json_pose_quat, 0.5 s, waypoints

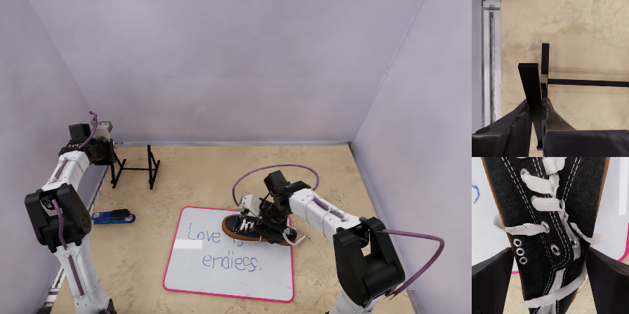R 296 -152 68, 4 34 -94, 97 -23 -4, 71. L 571 465 114, 70 3 -72, 3 -100 -2, 12. Camera -60 -42 876, 65 1 -76, 1 -100 -1
{"right": {"position": [0.296, -0.152, 0.068], "rotation": [0.124, -0.775, -0.608, -0.121], "gripper": 0.071}, "left": {"position": [0.571, 0.465, 0.114], "rotation": [0.014, -0.926, -0.012, -0.376], "gripper": 0.012}}

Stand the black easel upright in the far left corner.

{"right": {"position": [0.289, -0.123, 0.078], "rotation": [0.141, -0.741, -0.635, -0.169], "gripper": 0.029}, "left": {"position": [0.576, 0.466, 0.085], "rotation": [0.005, -0.929, -0.014, -0.371], "gripper": 0.000}}
